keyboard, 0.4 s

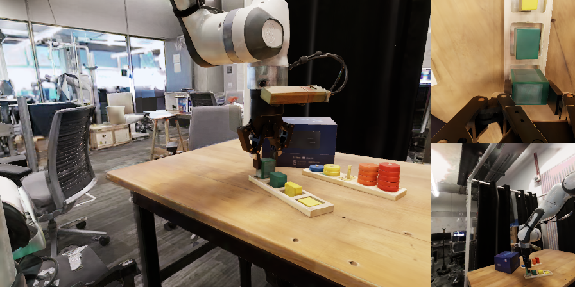R 111 177 601, 0 100 0, -92 0 -38, 38. Camera 224, -1 21 98, 100 3 0

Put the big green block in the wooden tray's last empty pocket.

> d1 x37
